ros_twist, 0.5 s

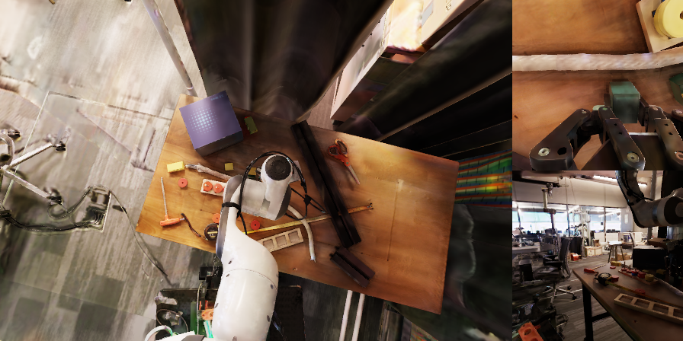R 639 -133 24, 0 0 -100, 57 82 0, 28. Camera 519 -77 989, 17 0 -99, 1 -100 0

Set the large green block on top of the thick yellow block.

twist: {linear: {x: 0.038, y: 0.064, z: 0.146}, angular: {x: 0.00, y: 0.00, z: 0.00}}
gripper: {position: 0.000}
